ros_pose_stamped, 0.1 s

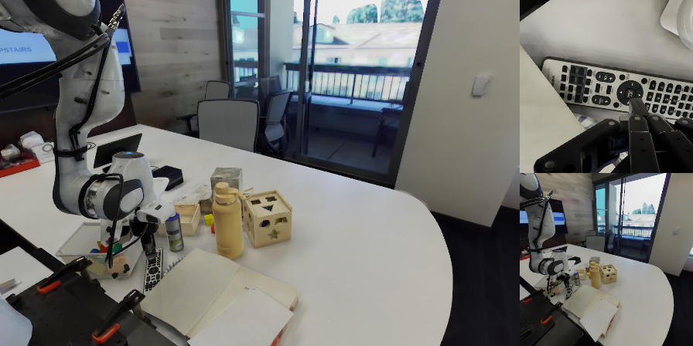R 373 62 66, -1 3 -100, 53 84 2, 0. Camera 4 -539 653, 77 46 -43, 51 -86 -1
pose: {position: {x: 0.3733, y: 0.0623, z: 0.0663}, orientation: {x: -0.278, y: -0.960, z: -0.014, w: 0.007}}
gripper: {position: 0.0000}

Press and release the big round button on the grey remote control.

pose: {position: {x: 0.3728, y: 0.0625, z: 0.0633}, orientation: {x: -0.278, y: -0.960, z: -0.014, w: 0.008}}
